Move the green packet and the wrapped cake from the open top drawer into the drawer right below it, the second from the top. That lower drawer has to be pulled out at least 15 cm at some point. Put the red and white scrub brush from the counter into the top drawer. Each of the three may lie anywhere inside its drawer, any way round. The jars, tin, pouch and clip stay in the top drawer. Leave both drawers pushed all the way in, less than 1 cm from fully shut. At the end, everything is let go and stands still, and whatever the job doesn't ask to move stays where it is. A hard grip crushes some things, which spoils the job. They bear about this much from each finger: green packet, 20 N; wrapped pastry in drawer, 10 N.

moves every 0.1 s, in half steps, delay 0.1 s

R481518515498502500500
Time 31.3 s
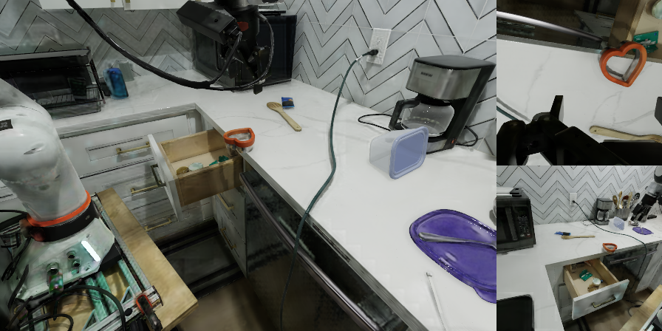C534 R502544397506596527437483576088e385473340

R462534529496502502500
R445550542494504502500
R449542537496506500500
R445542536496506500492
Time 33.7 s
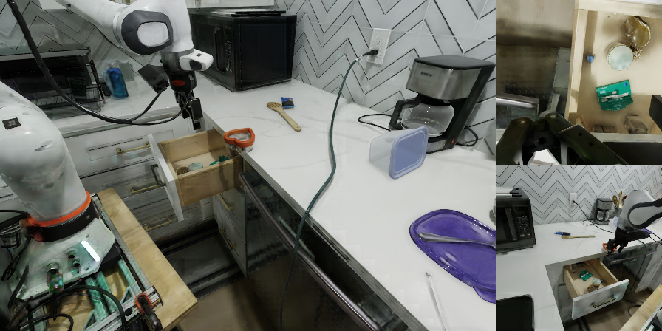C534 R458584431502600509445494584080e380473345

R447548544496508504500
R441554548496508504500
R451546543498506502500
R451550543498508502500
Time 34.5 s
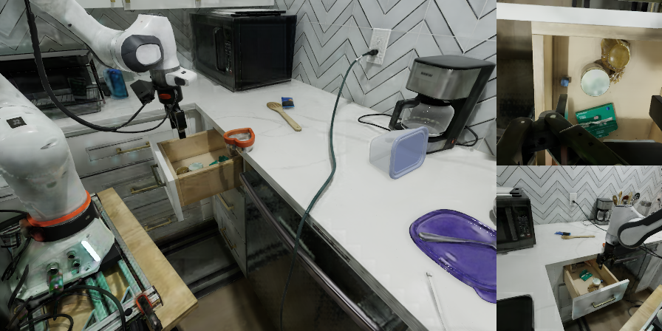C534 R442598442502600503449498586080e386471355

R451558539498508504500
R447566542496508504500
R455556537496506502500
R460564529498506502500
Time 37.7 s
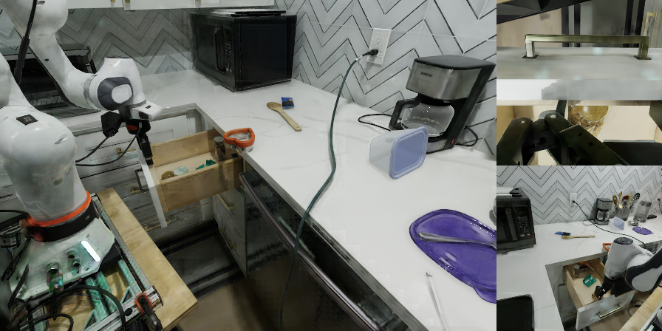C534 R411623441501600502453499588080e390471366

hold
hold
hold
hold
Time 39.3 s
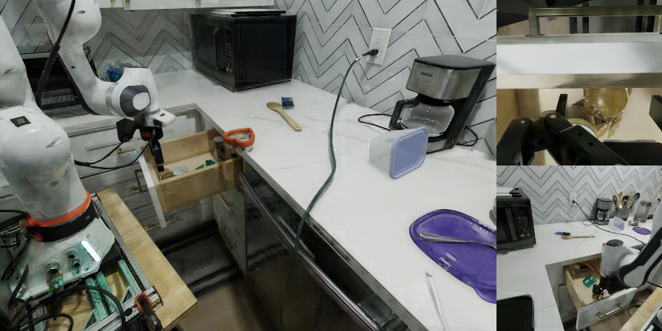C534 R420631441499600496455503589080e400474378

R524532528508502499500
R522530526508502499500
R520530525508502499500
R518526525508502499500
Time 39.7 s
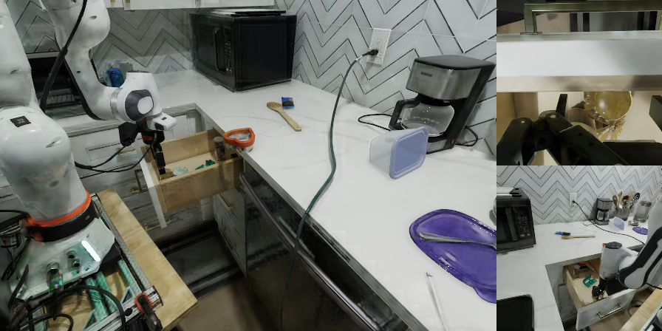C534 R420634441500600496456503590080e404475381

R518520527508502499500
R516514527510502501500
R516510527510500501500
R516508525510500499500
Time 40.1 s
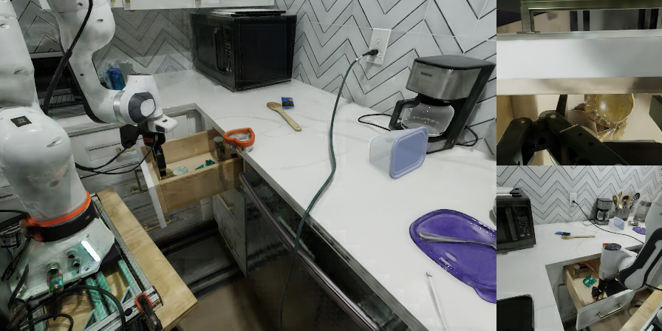C534 R421636442500600496456503590080e406476383

R516508523508500499500
R515508519506500500500
R509508513
R505506508
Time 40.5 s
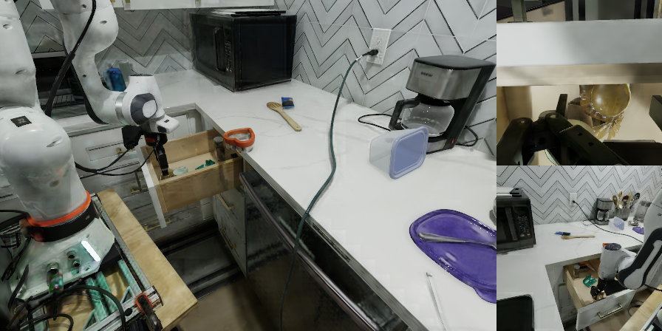C534 R422637444500600499456501590080e407477384

R504502504
hold
R502498498
R502496496
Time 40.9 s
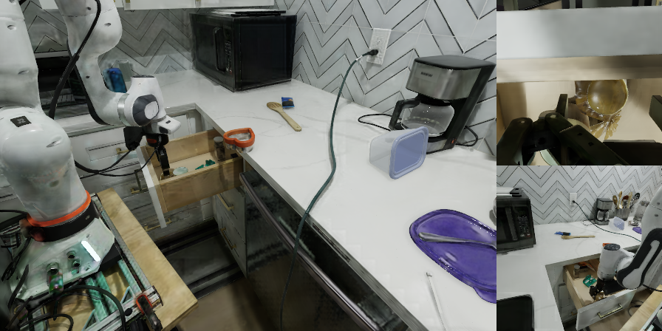C534 R423638445499600500456500590080e408477386

R500498496
R500498498
R500498498
R500498498
R500498498
R500498498
R498524496500502498500
R498552494
R496562496
R490566497500506502500
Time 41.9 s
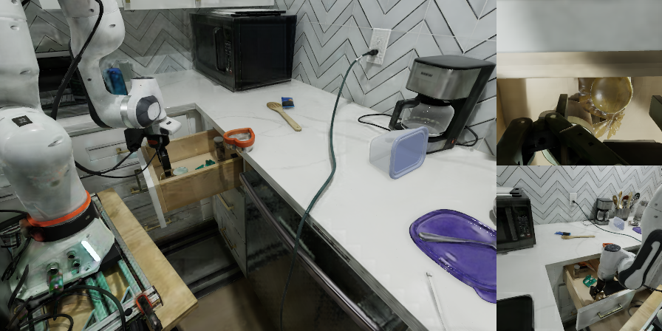C534 R424640444501600500455500589080e410478387

R490550501500506504500
R493534508500506502500
R495518512
R497510512
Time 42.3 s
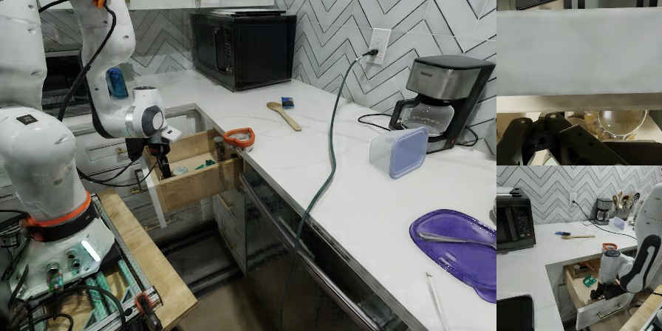C534 R423646443500600500456500590080e413482393

R495506510500504500475
R495506508500504500475
R496506506500504500477
R498506504500502500487
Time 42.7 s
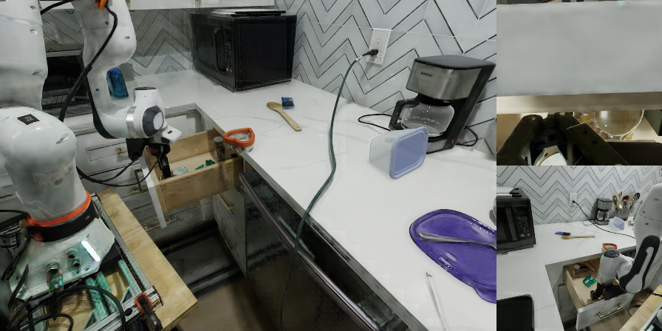C534 R423646444500600500457500590064e413482394

R500504502
R500504500
R500504498
R500504498
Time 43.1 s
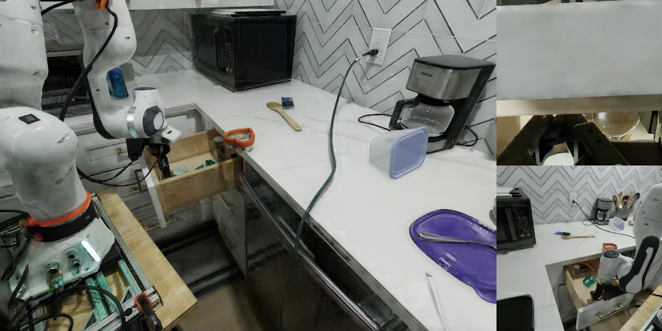C534 R423647444500600500457500590055e413483395

R498504498
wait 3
R498492504
R495484510
R497456516
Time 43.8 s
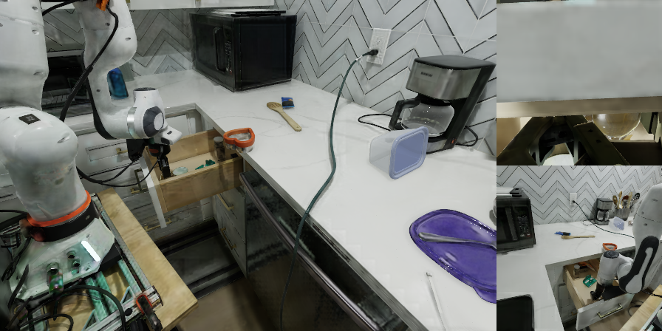C534 R423647445500600501457500590055e413483395

R501430520
R509404519
R515386513
R514404501
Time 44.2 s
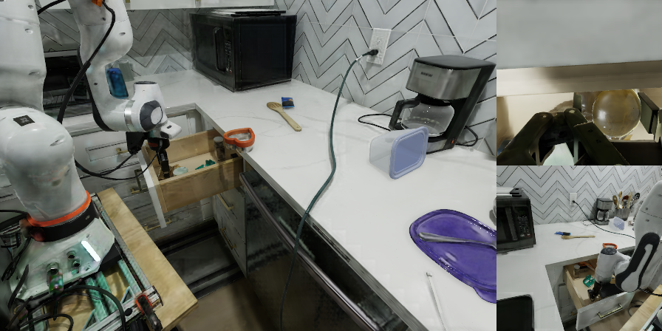C534 R421641449498600501459498591055e412481391

R511432491
R507458484
R504476478
R504482478
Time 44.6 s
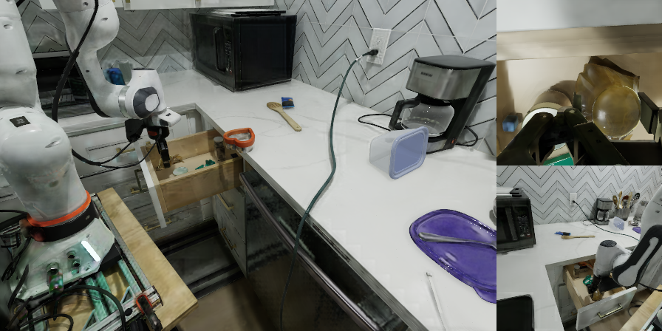C534 R423633451500600502458499591055e407477384

R503482480
R505482484
R503484490
R500490494
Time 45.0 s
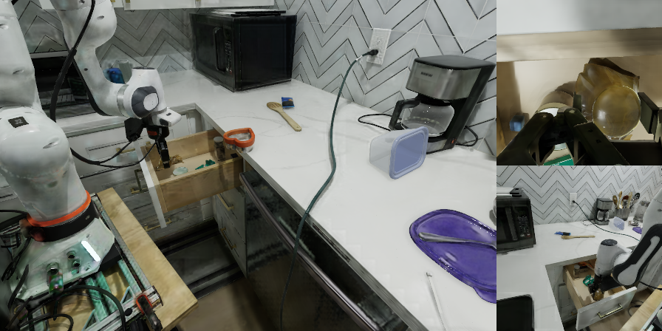C534 R423632449499600500458500591055e405476383

R500496498
hold
hold
R500504502
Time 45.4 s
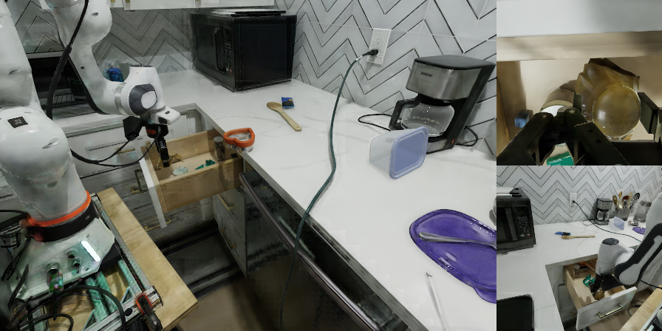C534 R423631448500600500457500590055e403475381

R500504502
R500504502
R500504502
R500504502
R500504502
R500504502
R513462519500510500500
R528422534500520500500
R543384547500532500500
R550362554500542498500
R556364554500548496500
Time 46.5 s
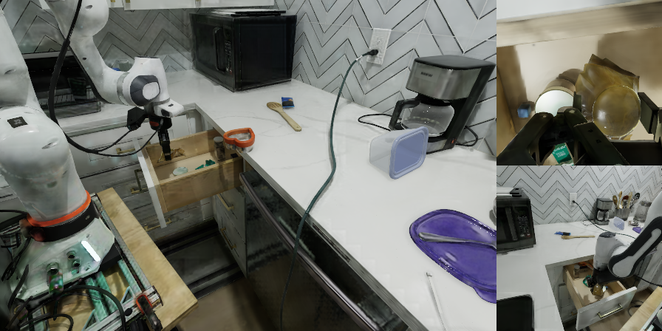C534 R427623453498600500467500594055e401474377

R559376552500554496500
R564398555500558496500
R570416559500560498500
R574434561498556500500
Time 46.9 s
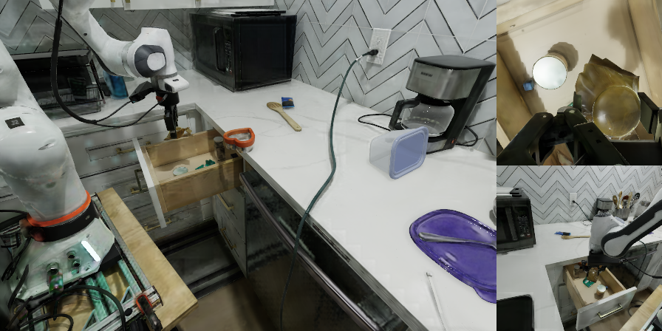C534 R435605461500600501491499600055e397472372

R576446561498554500500
R566462555496544500500
R568470557496542498500
R570472559496542498500
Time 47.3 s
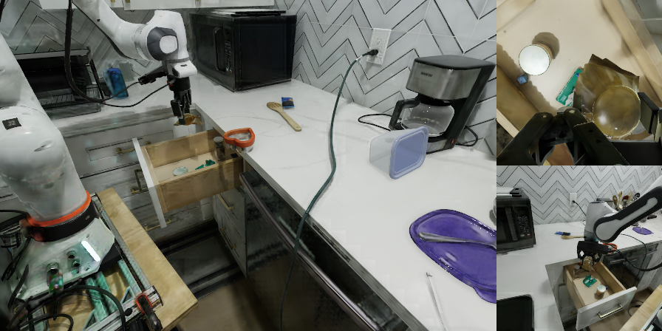C534 R444596469499600502516498599055e400473373

R566476555496540498500
R572476559496540498500
R578476561494542498500
R574480559494540498500
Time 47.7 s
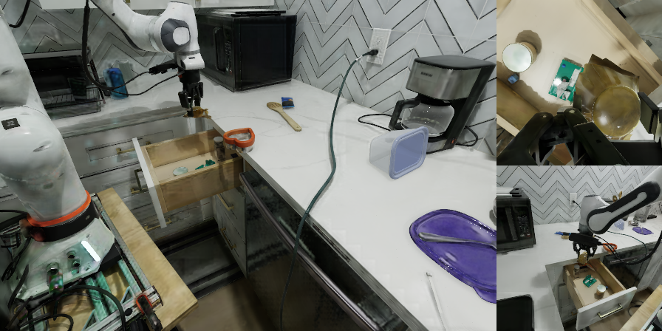C534 R452591476499600502534498594055e405474378

R578482563496542498500
R582486566496542498500
R578490561496540498500
R582498566494540498500
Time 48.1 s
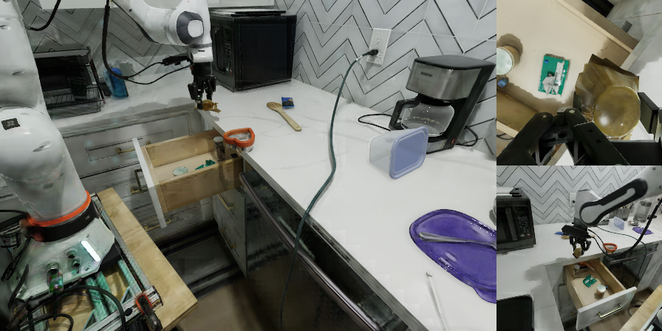C534 R462587484499600502551499586055e412477384

R580506566494542498500
R576512565494540498500
R557514552494530496500
R543526539494522496500
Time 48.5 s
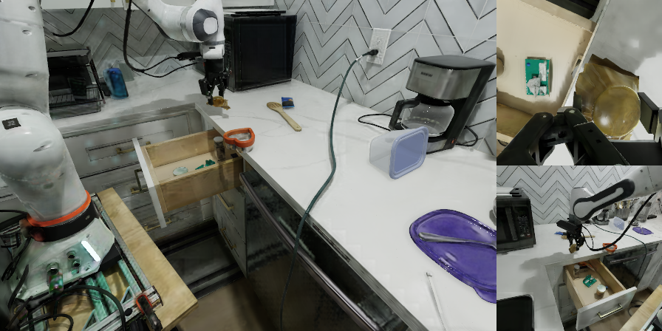C534 R472587492498600502565500576055e419482390

R530534528494516496500
R525538520494512496500
R523536516496510494500
R523532516496510494500
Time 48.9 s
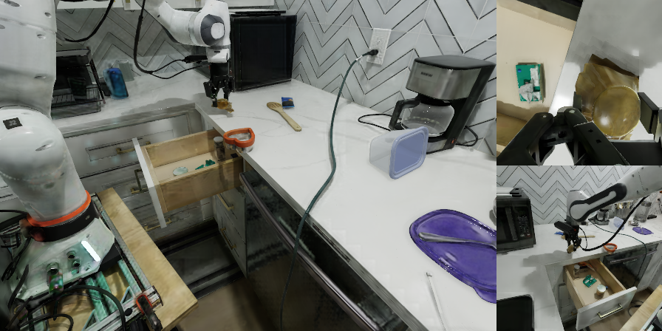C534 R475591495497600501570502572055e423486394

R521526515499510492500
R519524515499508492500
R517522515499506492500
R517524515499506492500
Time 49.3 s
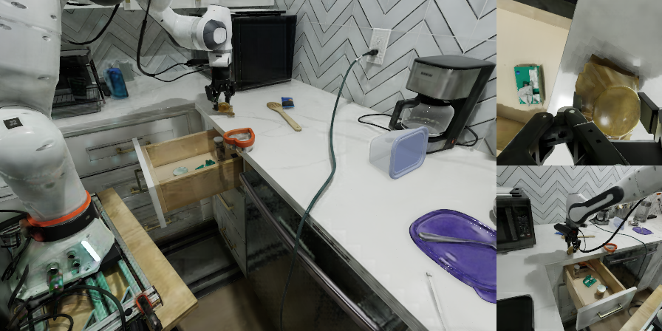C534 R475595495496600500571503570055e425488396

R517522515501506490500
R517518513501504490500
R517512511501504490500
R515508511501504492500
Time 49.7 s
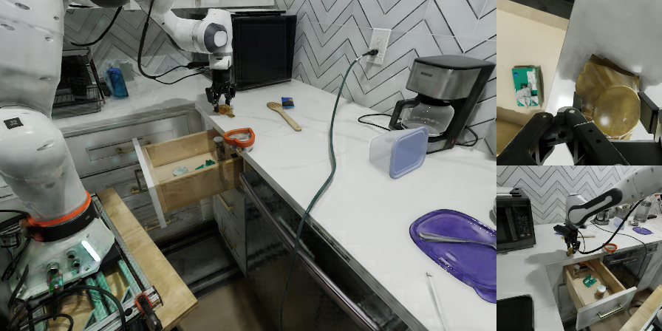C534 R476597496496600500571503570055e425488397

R515506509501504492500
R515506509501504492500
R511506509501504492500
R508506507500504494500
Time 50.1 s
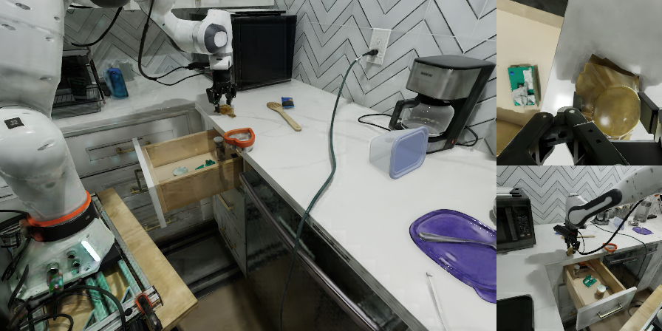C534 R477597496498600500572501569055e425489397

R504504504
hold
hold
hold
